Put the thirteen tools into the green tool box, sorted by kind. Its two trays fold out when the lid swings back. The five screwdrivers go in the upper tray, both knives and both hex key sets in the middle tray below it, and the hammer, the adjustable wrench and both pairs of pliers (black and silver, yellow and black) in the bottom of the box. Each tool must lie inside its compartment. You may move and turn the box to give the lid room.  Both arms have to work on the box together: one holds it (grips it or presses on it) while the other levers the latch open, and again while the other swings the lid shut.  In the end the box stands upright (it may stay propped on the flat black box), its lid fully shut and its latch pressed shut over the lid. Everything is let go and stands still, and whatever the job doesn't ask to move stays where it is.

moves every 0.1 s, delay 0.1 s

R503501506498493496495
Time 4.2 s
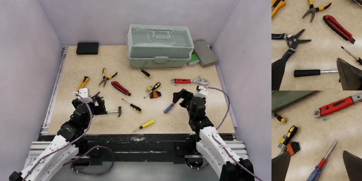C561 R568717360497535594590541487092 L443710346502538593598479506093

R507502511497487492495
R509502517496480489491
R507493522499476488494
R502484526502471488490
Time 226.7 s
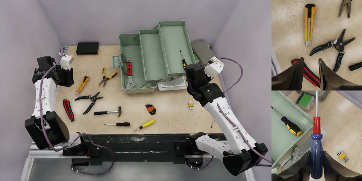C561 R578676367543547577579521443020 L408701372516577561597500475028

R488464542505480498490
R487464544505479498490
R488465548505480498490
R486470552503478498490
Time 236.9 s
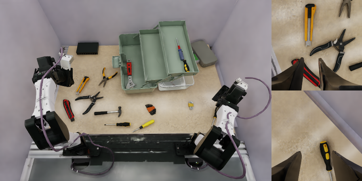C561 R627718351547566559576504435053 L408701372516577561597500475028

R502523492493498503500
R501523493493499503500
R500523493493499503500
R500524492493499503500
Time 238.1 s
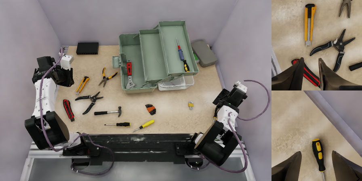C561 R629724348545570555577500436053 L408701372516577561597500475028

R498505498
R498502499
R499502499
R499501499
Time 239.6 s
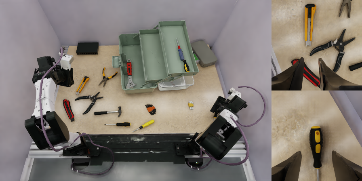C561 R626738343531576557587502450053 L408701372516577561597500475028

R508515511505497495500
R509509511506498494500
R507502509505498495500
R502502505503499497500
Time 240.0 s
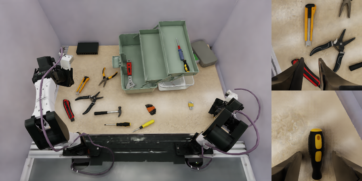C561 R628742345533572560588500452053 L408701372516577561597500475028

R499502502
R498502501
R498503501501499500460
R498503500501499500460
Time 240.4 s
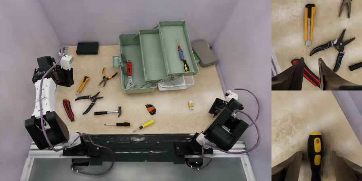C561 R628742346534571562588500452044 L408701372516577561597500475028

R498503500500499500460
R497503499500499501475
R497503499499500501475
R497503499499500502475
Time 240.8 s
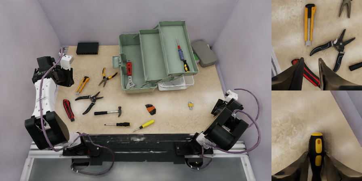C561 R628742346534570562588499453026 L408701372516577561597500475028

R496482499
R496462499499499501490
R490440505500496500490
R490421516504494497490
R486415524505491496490
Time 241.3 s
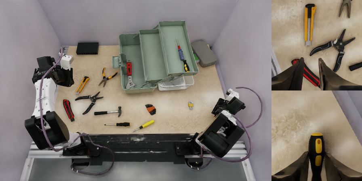C561 R627731346533571563589499454026 L408701372516577561597500475028

R478421524504490498490
R474427523502491500490
R473428524502492500490
R472427527503492499490
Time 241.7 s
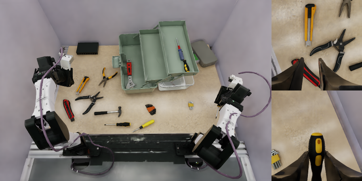C561 R620710355525568569594499467026 L408701372516577561597500475028

R473427529504493498490
R472432531503494498490
R471436533502494498490
R469440536502494498490
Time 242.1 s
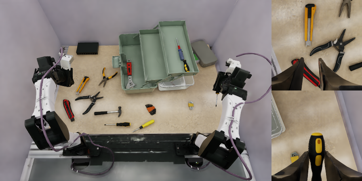C561 R609691367517566573598499479026 L408701372516577561597500475028

R468441538503495498490
R470449535503496498490
R473457531503498498490
R477463527503499498490
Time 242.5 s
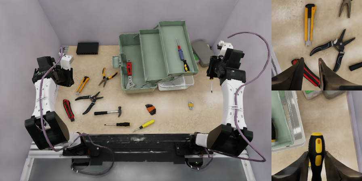C561 R597678380508566575600499491026 L408701372516577561597500475028

R486470518504501499490
R485470520505500499490
R482470522505499499490
R475466529505498499490
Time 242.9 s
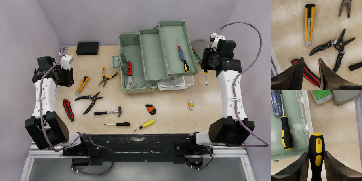C561 R591675386505567574600499494026 L408701372516577561597500475028

R480469525506498499490
R479474523505499499490
R478477522505499499490
R473474529506498499490
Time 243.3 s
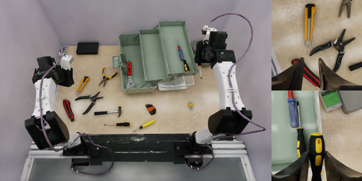C561 R582672394501568574600499500026 L408701372516577561597500475028

R478476524506499499490
R477480523506499500490
R477482522505500500490
R474481526506499501490
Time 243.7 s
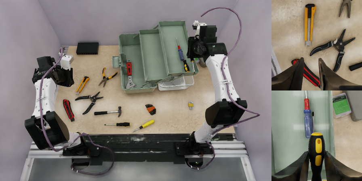C561 R573673401496568573600500506026 L408701372516577561597500475028

R478481523506500501490
R479484519506500501490
R484483515506501501490
R486480515507501500490
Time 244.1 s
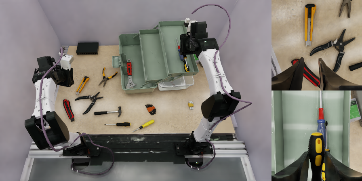C561 R564675407492569572599501511026 L408701372516577561597500475028

R488480514507501500490
R491480512507502500490
R493480510507502501490
R493479509507502501490
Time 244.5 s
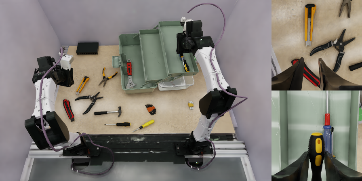C561 R561676410491569572599501512026 L408701372516577561597500475028

R494478509507502501490
R493478510507502501490
R493479510507501500490
R495479508507502500490
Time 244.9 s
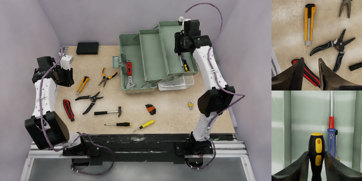C561 R559677412490569572599502512026 L408701372516577561597500475028

R498478505507502500490
R501477504507503500490
R502475504507503500490
R502475504507503500490
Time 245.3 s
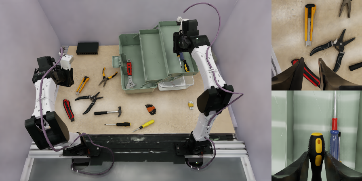C561 R558677413489569571599502513026 L408701372516577561597500475028

R502476504507503500490
R501479503506502500490
R501487501504501500490
R500491500503501500490
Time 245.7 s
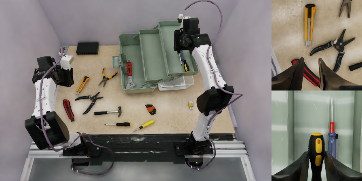C561 R558673414491566574599501511026 L408701372516577561597500475028

R500494499
R500494499
R500495499
R500495499
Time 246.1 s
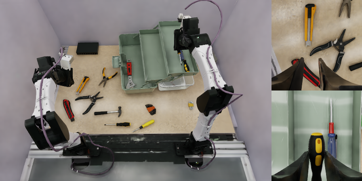C561 R558673414492566575599501510026 L408701372516577561597500475028

R500495499
R500495499
R500495499
R500497499
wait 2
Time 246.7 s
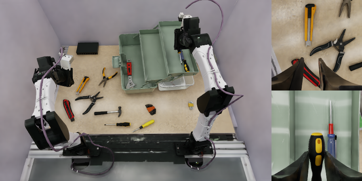C561 R558671414491564576599501510026 L408701372516577561597500475028

R500504500
R500505500
R500504500
R500503500
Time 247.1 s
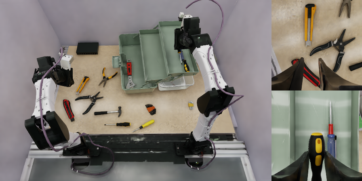C561 R558671414491564576599501510026 L408701372516577561597500475028

R499503500
R499503500
R499503500
R500503500
R500518502
R500533504
R500533504
R500529507
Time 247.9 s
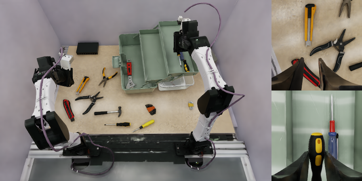C561 R558682413492569572599500510026 L408701372516577561597500475028

R499521511506500501490
R498511511507500501490
R498506509507499501490
R498498510507499501490
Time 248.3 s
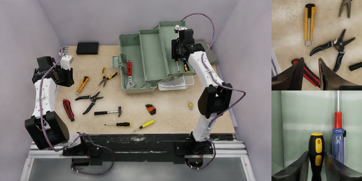C561 R558691414492569572600500510026 L408701372516577561597500475028

R499495508507499501515
R498492505505499501515
R498489503504499501514
R499490501503499500500
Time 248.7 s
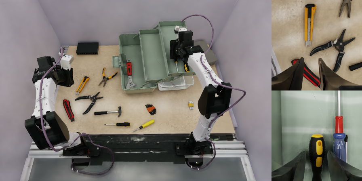C561 R558692416492566574600501510039 L408701372516577561597500475028

R500472498
R500452496
R501434490
R502430485
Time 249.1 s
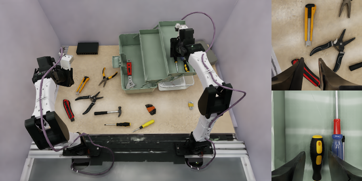C561 R558680416491563578599501510039 L408701372516577561597500475028

R507455469497499500505
R510479456493498499505
R512493448491497499500
R511496458492498499500
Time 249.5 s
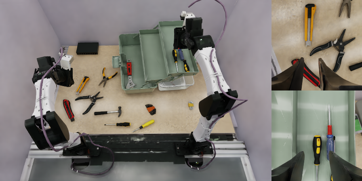C561 R559666408490561578599502511043 L408701372516577561597500475028

R514495460495498499505
R516500460496498499505
R518506454494498499500
R515503463496498499500
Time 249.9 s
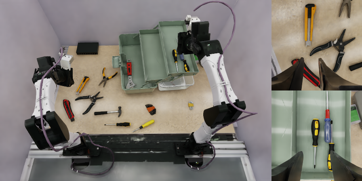C561 R563664396490563577599502511047 L408701372516577561597500475028

R514503465497498499505
R514511464497498499505
R517520459495498499500
R514515469496498499500
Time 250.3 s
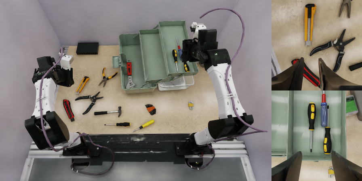C561 R567665384490565576599502512052 L408701372516577561597500475028

R513514472498498499505
R512520473498498499505
R515532468496498499500
R512523477
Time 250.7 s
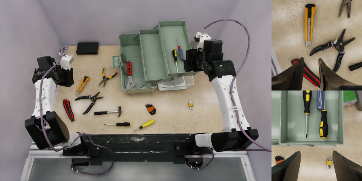C561 R571671374490567574599502511056 L408701372516577561597500475028

R512521482
R511524485501499500500
R514536480
R511527485
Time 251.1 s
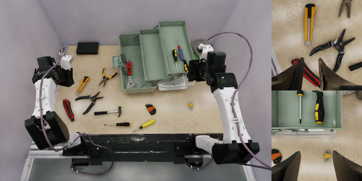C561 R575679366491567574599502510056 L408701372516577561597500475028

R510525489500499499500
R510527492
R512538489498500499500
R511531491
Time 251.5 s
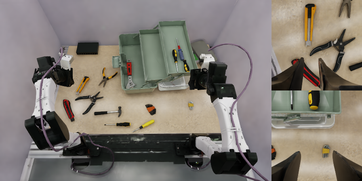C561 R579688360493568573600501509056 L408701372516577561597500475028

R510529494
R510531496500499500500
R512541493499500500500
R509532495
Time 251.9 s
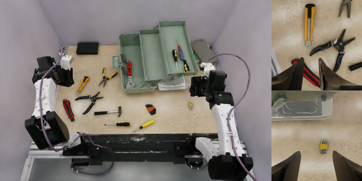C561 R582699357494569572600501506056 L408701372516577561597500475028

R509531499500500499500
R510531502501500499500
R511538501500501499500
R510532501
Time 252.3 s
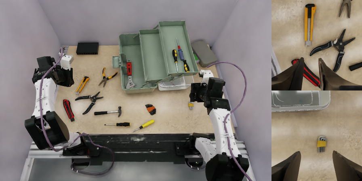C561 R585710354496570571600501504056 L408701372516577561597500475028

R508526504500500500500
R507521506
R507522506500500500500
R506523504
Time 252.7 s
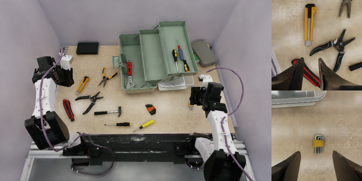C561 R587717355498570571600500502056 L408701372516577562597500475028

R505520504
R504516504499500500500
R504514503
R503514502
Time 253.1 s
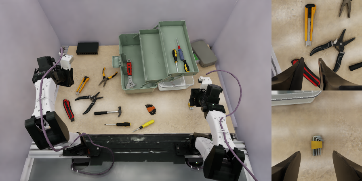C561 R588721355499570572600500502056 L408701372516577562597500475028

R503515501
R504516500497500500500
R504513500497500500500
R503510500
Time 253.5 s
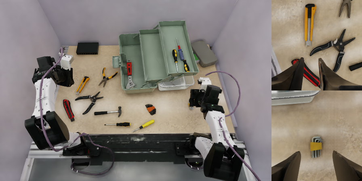C561 R589723356499570571600500501056 L408701372516577562597500475028

R503508500
R502508499
R502508498497500500500
R502509497497500500500
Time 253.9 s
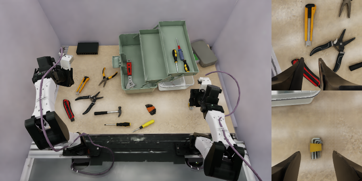C561 R589723356499569572600500501056 L408701372516577562597500475028

R502508497497500500500
R502505498
hold
hold
